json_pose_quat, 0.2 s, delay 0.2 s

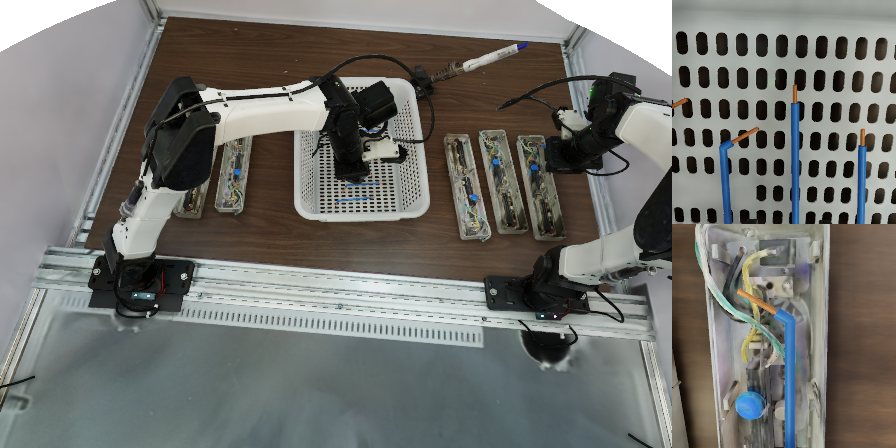R 270 -451 60, 22 0 -98, 1 -100 1, 3. L 237 -28 46, 2 -21 -98, -99 -10 0, 25. Camera -201 4 776, 40 1 -92, 5 -100 1
{"right": {"position": [0.270, -0.451, 0.060], "rotation": [0.003, 0.994, 0.005, 0.108], "gripper": 0.003}, "left": {"position": [0.237, -0.028, 0.046], "rotation": [0.070, 0.739, -0.666, 0.080], "gripper": 0.025}}

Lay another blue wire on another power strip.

{"right": {"position": [0.268, -0.448, 0.043], "rotation": [0.002, 0.994, 0.009, 0.108], "gripper": 0.000}, "left": {"position": [0.235, -0.028, 0.019], "rotation": [0.065, 0.744, -0.662, 0.068], "gripper": 0.024}}
